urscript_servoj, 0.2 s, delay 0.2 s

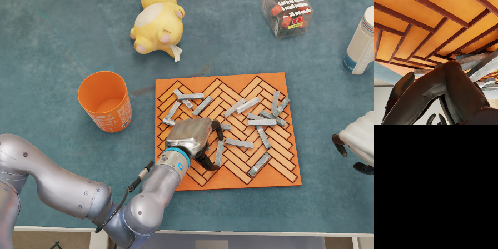R joints 24 -65 2 -107 -80 49 -36, 303 -259 86, -22 26 -94, 77 64 0, 20, tips -30 98 105, -51 121 129, -52 80 88, -62 79 67, -76 79 55. L joints -55 -112 -15 -94 23 73 39, 337 1 25, -11 -71 -70, 99 -14 -1, 60, tips 22 87 123, 39 138 134, 41 76 89, 54 80 72, 68 78 57. Camera -3 -3 862, 44 8 -90, 5 -100 -6
servoj([0.4145, -1.1295, 0.0343, -1.8621, -1.3982, 0.8524, -0.6245]) # right
rq_move(205) # right
set_thumb([-0.030, 0.098, 0.105]) # right
set_index([-0.051, 0.121, 0.129]) # right
set_middle([-0.052, 0.080, 0.088]) # right
set_ring([-0.062, 0.079, 0.067]) # right
set_little([-0.076, 0.079, 0.055]) # right
servoj([-0.9556, -1.9591, -0.2668, -1.6389, 0.3952, 1.2677, 0.6792]) # left
rq_move(105) # left
set_thumb([0.022, 0.087, 0.123]) # left
set_index([0.039, 0.138, 0.134]) # left
set_middle([0.041, 0.076, 0.089]) # left
set_ring([0.054, 0.080, 0.072]) # left
set_little([0.068, 0.078, 0.057]) # left

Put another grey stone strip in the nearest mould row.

rq_move(191) # right
set_thumb([-0.029, 0.098, 0.104]) # right
set_index([-0.050, 0.120, 0.129]) # right
servoj([-0.9840, -1.7368, -0.2140, -1.7911, 0.4569, 1.0830, 0.7019]) # left
rq_move(149) # left
